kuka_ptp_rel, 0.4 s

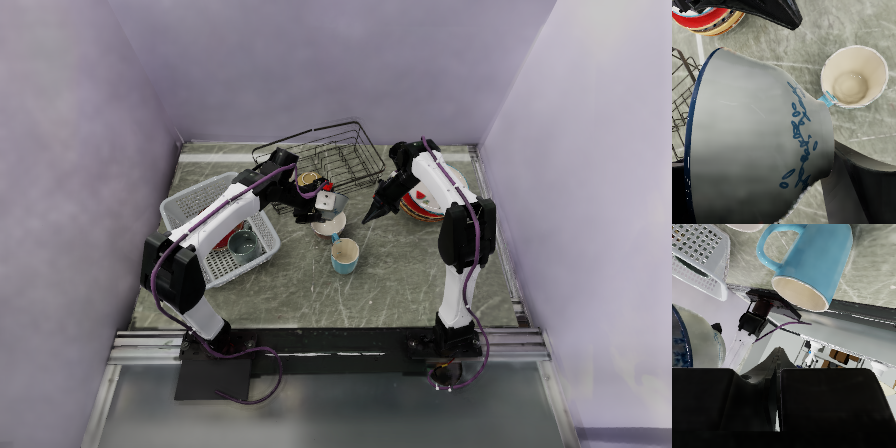R joints 15 115 102 -81 -40 41, 299 -94 188, -22 61 -77, -51 -74 -44, 0. L joints -30 95 81 -39 42 66, 316 19 211, 5 -81 -58, -92 18 -33, 59. Camera -178 3 969, 51 -2 -86, -1 -100 1

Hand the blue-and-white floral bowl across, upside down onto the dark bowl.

R: PTP_REL {A1 1.35, A2 -4.32, A3 -5.83, A4 7.51, A5 13.30, A6 4.74}
L: PTP_REL {A1 1.71, A2 7.73, A3 9.72, A4 2.85, A5 -3.97, A6 -25.04}
L: GRIP(18.4)
